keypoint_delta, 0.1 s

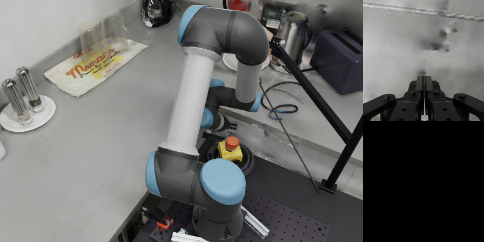R 218 1066 1035, 49 70 53, -84 21 50, 1. Camera 981, 0 71 71, 100 0 0

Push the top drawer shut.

R499476479528511448481503517
